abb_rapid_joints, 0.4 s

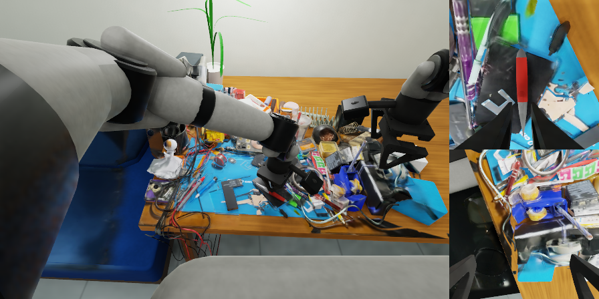R joints -78 80 -76 -127 13 51 -65, 391 -268 220, 0 0 -100, 97 -26 0, 89. L joints -73 8 -96 -87 6 34 -53, 417 -69 41, -1 0 -100, -80 61 1, 17. Torso joints 419. Base. Camera 65 62 561, 69 0 -72, 0 -100 0
T_ROB_R: MoveAbsJ [-78.4,79.7,-75.8,-127.0,12.9,50.7,-65.0], vmax, fine, tool0;
T_ROB_R: g_MoveTo 88.9;
T_ROB_L: MoveAbsJ [-73.4,7.6,-95.6,-87.5,6.1,34.0,-53.0], vmax, fine, tool0;
T_ROB_L: g_MoveTo 17.4;
Set_torso [418.8];
Set_base [0.0,0.0,0.0];

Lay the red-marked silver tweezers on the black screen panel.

T_ROB_L: MoveAbsJ [-79.3,14.6,-86.2,-96.8,18.2,44.3,-53.5], vmax, fine, tool0;
T_ROB_L: g_MoveTo 89.9;
